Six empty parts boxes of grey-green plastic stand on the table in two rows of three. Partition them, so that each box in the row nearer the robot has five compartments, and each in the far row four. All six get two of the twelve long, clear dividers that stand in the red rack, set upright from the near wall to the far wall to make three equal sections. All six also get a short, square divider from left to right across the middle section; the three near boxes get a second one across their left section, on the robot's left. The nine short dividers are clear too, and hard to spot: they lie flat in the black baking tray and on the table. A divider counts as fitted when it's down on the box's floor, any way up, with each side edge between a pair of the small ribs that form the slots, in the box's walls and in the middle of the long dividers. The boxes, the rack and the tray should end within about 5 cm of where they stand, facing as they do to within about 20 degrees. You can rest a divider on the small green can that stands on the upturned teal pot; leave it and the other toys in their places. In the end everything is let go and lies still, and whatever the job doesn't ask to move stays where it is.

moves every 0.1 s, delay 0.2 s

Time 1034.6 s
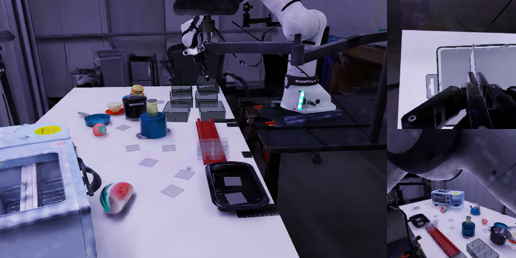C522 R520617721535594504508501400008e553494633

hold
hold
hold
hold
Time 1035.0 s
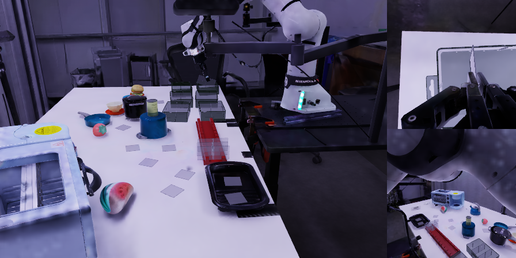C522 R520617721535594504508502400008e553494633

R500498499
R501498499
R501498499
R501498500
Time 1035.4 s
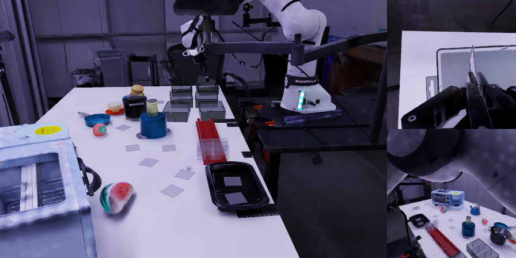C522 R520618721535593505508502400008e553495633

R502498500
R502498500
R502494500
R501490500
R501486500
R500482500
R500478499
R501476498
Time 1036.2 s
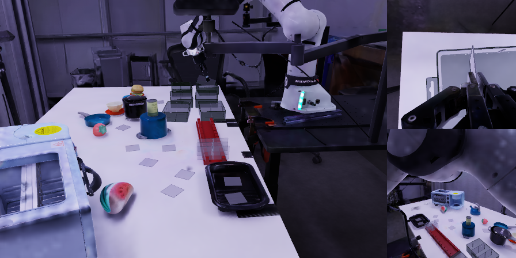C522 R520617721536593505508502400008e553495632

R501475498
R501475497
R502476497
R502476496
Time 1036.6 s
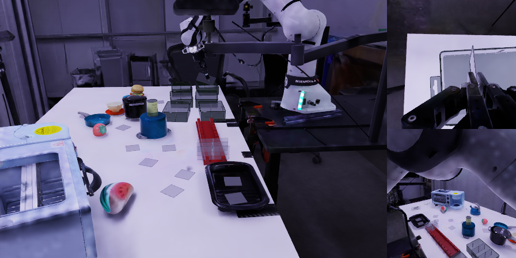C522 R520613722536593505508503400008e553493632

R502481496
R502485495
R503489495
R503491495
